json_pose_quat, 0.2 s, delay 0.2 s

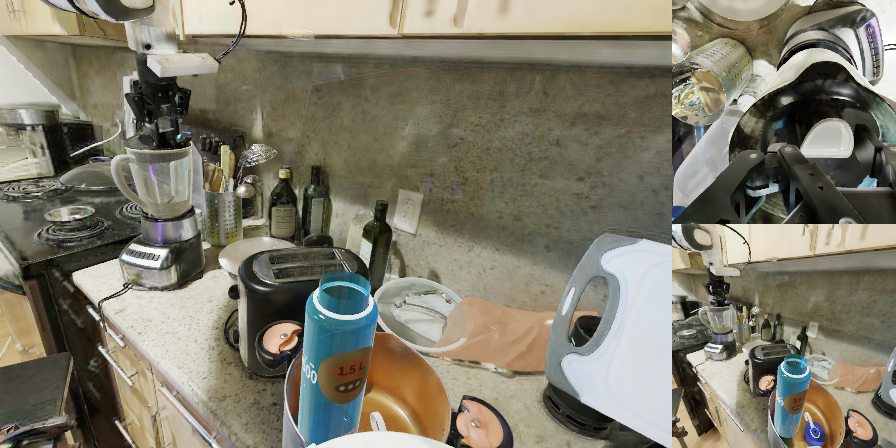R 433 445 524, 5 20 -98, -88 -46 -14, 45. Camera 367 -413 658, 50 77 -39, 86 -51 9
{"arm": {"position": [0.433, 0.445, 0.524], "rotation": [0.100, -0.854, 0.509, 0.031], "gripper": 0.045}}

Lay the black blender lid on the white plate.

{"arm": {"rotation": [0.101, -0.854, 0.509, 0.032], "gripper": 0.000}}
